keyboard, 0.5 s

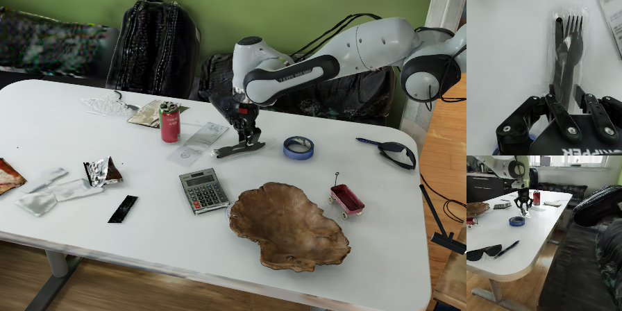R 43 852 1215, -2 100 0, -46 -1 89, 37. Camera 872, 0 59 80, 100 -1 0

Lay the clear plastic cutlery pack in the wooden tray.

> f1 s1 z36
